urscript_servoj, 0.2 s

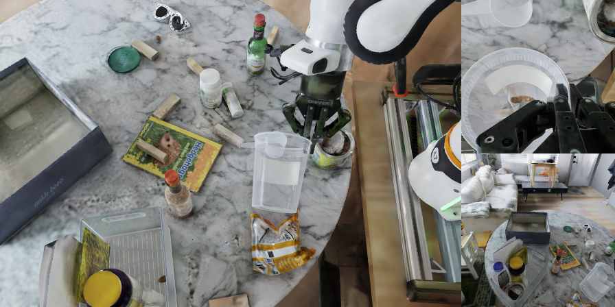R joints 29 -33 -58 -169 5 141 -112, 300 -5 129, 4 51 -86, -100 8 0, 5. Camera 428 365 816, 3 -45 -89, -100 -7 0
servoj([0.5135, -0.5774, -1.0135, -2.9558, 0.0844, 2.4673, -1.9596])
rq_move(239)

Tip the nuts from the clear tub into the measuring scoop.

servoj([0.5521, -0.5407, -1.0739, -2.9214, 0.0996, 2.4711, -2.0018])
rq_move(255)
